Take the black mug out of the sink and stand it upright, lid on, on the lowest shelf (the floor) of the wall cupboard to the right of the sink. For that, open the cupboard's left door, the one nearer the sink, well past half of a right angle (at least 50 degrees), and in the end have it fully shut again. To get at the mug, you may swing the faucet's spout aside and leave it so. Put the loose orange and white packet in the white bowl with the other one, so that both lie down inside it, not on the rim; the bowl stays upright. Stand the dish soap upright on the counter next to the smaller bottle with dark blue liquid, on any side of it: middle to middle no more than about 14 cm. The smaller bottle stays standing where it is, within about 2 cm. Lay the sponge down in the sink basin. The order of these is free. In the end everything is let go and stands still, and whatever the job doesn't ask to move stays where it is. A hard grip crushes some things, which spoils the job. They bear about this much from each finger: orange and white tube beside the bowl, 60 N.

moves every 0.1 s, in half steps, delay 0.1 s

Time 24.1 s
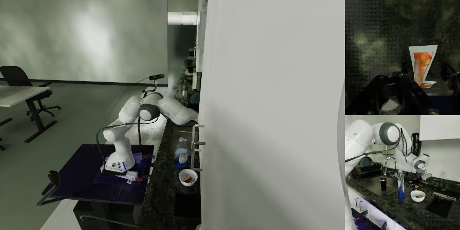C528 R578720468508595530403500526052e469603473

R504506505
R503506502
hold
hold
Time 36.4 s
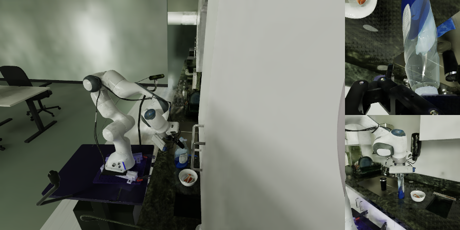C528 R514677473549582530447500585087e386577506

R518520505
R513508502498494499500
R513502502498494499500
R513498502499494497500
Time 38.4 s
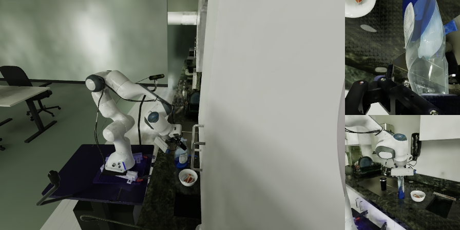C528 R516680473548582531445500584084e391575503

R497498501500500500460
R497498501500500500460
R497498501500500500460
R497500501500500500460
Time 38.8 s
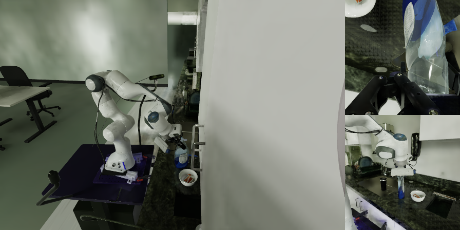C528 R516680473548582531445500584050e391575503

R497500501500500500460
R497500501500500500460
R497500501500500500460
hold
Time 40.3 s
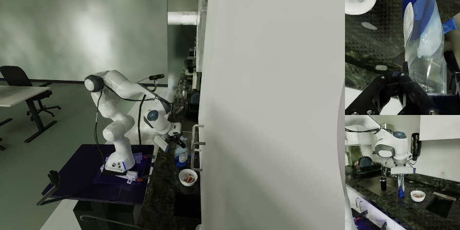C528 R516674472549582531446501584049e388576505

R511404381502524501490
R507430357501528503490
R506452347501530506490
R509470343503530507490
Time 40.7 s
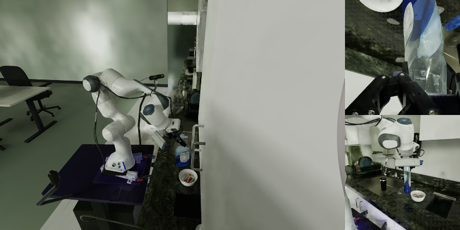C528 R517662457554580524456503590049e387576506

R513480341503528509490
R512488338503528509490
R514492335503528509490
R514498332503528507490
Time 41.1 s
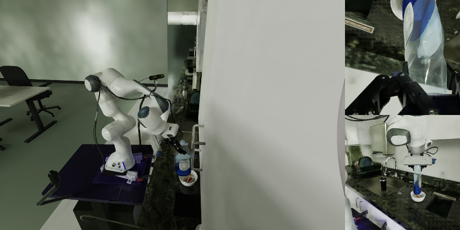C528 R516659432557580516471502596049e395574500

R513502330503528507490
R511508328502528508490
R511512326500528507490
R512518324500530507490
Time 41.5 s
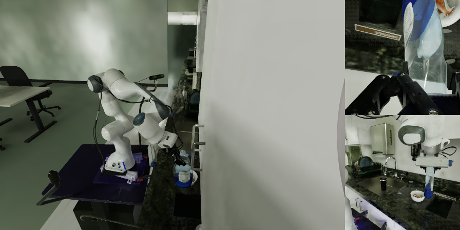C528 R515659410559580509484500599049e404573492

R512522324500530507490
R513532325499530504490
R515538326499530504490
R518552333501530503490
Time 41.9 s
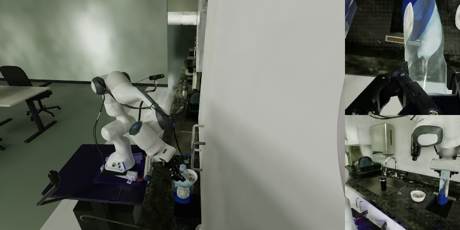C528 R513661390558581502496501600049e413573483

R519562338502530501490
R521570373502522501490
R520574403502516501490
R519562438500508500490
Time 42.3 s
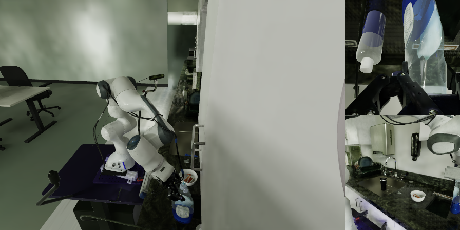C528 R513671370557582495510499599049e424576473

R517550459
R514536471
R511528476
R511518479
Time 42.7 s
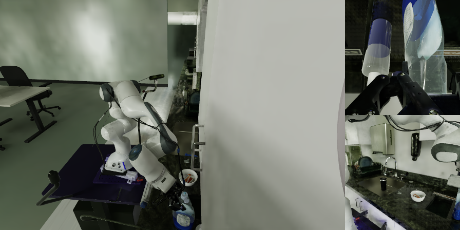C528 R514678368557582495512498599049e428579469

R510512480
R510506480
R509504482
R509504482
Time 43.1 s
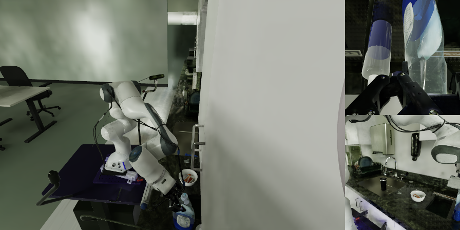C528 R514679367557582495512498599049e429579468

R509504482
R508506484
R508506488
R505504492
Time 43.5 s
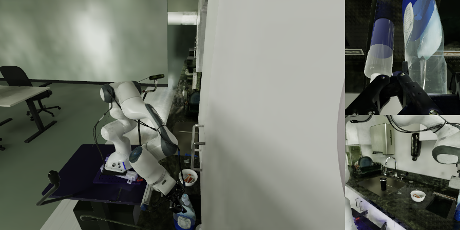C528 R515679366557582494512499599049e429579467

R502502497
hold
hold
hold
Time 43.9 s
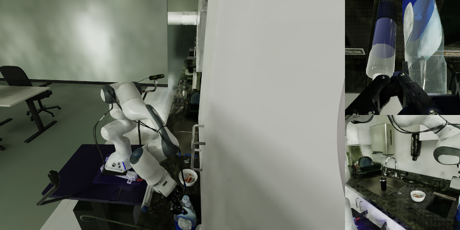C528 R516679365557582493512500599049e430580466

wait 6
R498500503500500500537
R498498503500500500537
R498498503500500500537
R498500503500500500530
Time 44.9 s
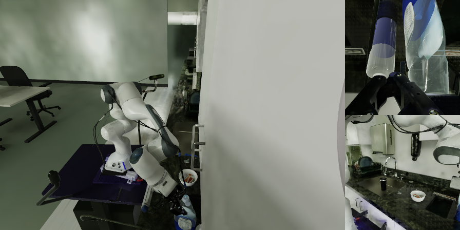C528 R516679365558582493512500599061e430580466

R498502503499500502522
R498504503499500502513
R498504503
R498504503
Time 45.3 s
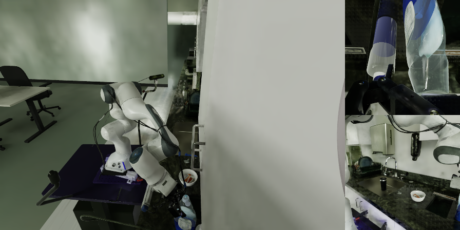C528 R516679364558581493512500599087e430580467

R498504503
R498502503
hold
hold
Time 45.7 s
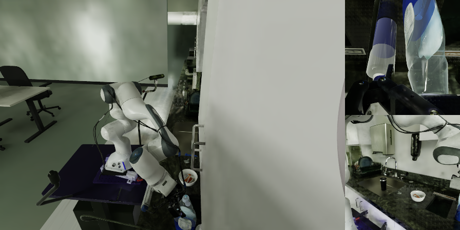C528 R516679365557582493512500599087e430580467

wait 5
R484482502
R472462503
R451430506502502501460
R436408511502506501460
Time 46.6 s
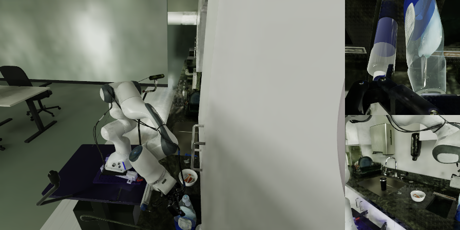C528 R513676364557582491511503599084e427578469

R439396517497522508460
R448396521490536515470
R478402526479546510479
R506410528469550504489
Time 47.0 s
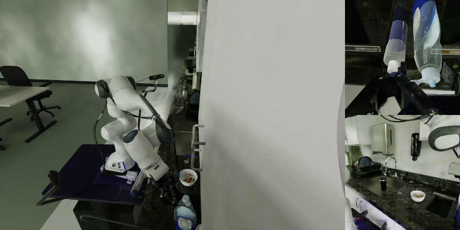C528 R505662364550584481521510597050e419575476

R523414534463544488500
R529414536459540476500
R518408538459530464500
R507404538459522457500
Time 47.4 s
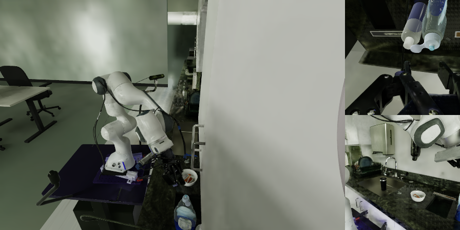C528 R511646368548574453541529587044e412573486

R489390536463516450500
R478378534467510448500
R469356525480504446500
R464340519493496445500
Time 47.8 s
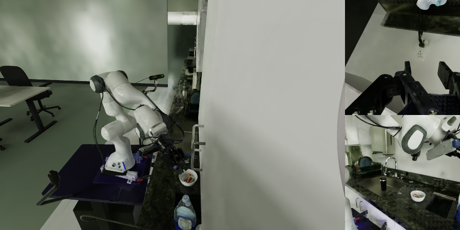C528 R512625374562543434555536575044e401573491

R462330499509488449500
R462326485521480456500
R466326464533470467500
R473326449539460477500
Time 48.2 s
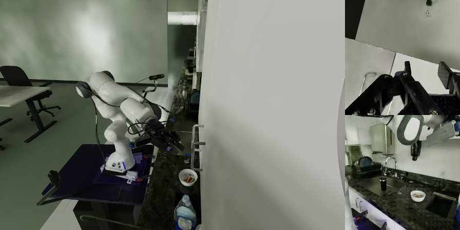C528 R507599373575528440557519580044e383578484

R488334437538454489500
R500344431533452497500
R529396440522466500500
R555440452512478500500
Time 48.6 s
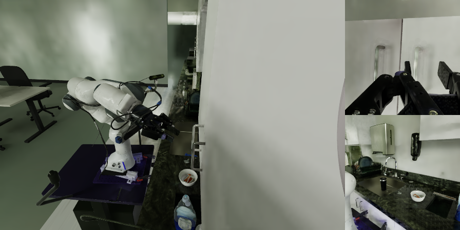C528 R503579363587532463539501592044e371585471

R555472474503490502500
R543484485501494506500
R520482487
R507478485
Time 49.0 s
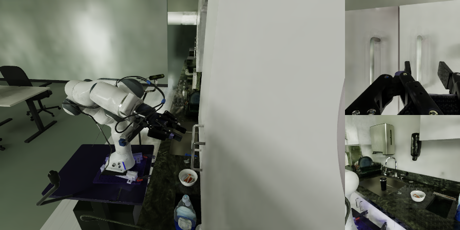C528 R510578362589533468535499594044e375586464

R502478487
R500480488
R502482489
R503486492
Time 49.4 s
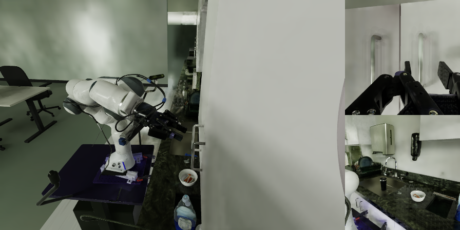C528 R510576361589534468534499594044e376585464

R503492495
hold
hold
hold
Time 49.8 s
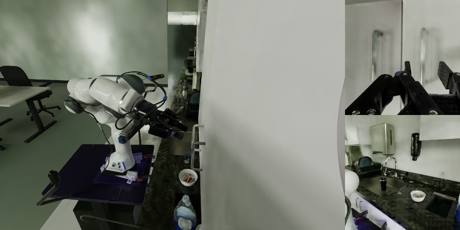C528 R511575360588534468535500594044e378584464

R497502501
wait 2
R499500504
R499500504
R499500504
R499500504
R519508500
R538514496
R551520491
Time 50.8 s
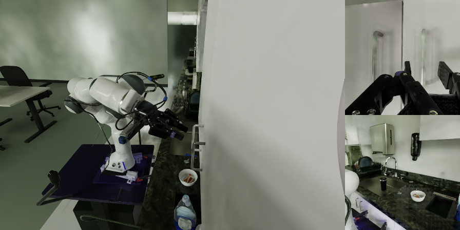C528 R512576360588535469534499594044e379584463

R555518481
R539506477497506498500
R523496479494508498500
R509490479494508498500
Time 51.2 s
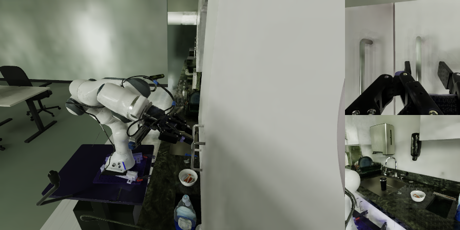C528 R518580360589535471532498595044e382584460

R502488482494508498500
R500490481496506499460
R502492482497506498460
R504494486498506499460
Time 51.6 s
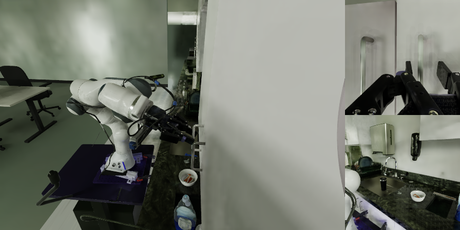C528 R519579359589534469533499594031e383584460

R505496492497504501468
R505498496497502501477
R504500498500502500487
R489500502500504500491
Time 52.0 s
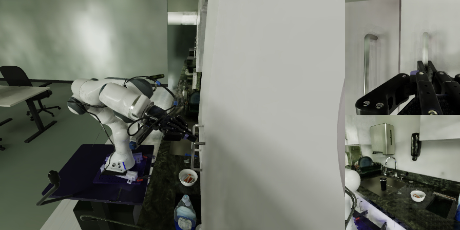C528 R519578358588534468534500594009e384583461

R478500505502506501491
R442500515501514503491
R410500525502520504491
R377500539504528505491
R356500552503530507491
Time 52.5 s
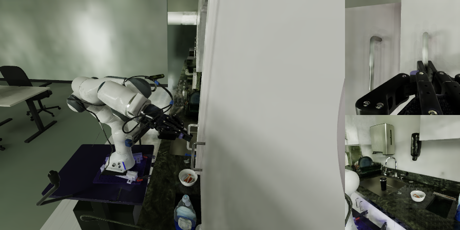C528 R511578360585535462541500591009e380582468

R348500566503532507491
R346500576504532505491
R346500591502534504491
R346500601502534504491
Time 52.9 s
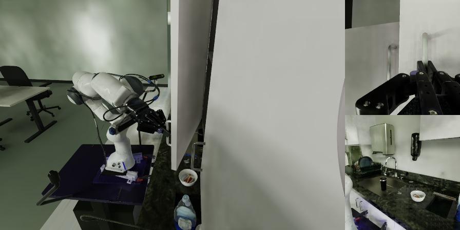C528 R493579367577540450555500584009e373581487

R350500613502534504491
R356500623504532505491
R363500633504532505490
R370500642506534506490
